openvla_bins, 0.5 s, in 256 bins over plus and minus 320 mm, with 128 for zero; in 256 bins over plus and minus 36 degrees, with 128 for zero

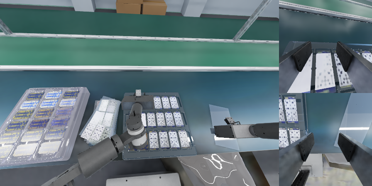R 380 181 518, -7 33 94, 100 -1 8, 48. L 3 11 665, 7 -31 95, 100 -4 -9, 49. Camera 620, 7 -56 -83

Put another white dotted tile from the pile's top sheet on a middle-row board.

128 128 128 128 128 128 144 109 129 129 116 120 131 144
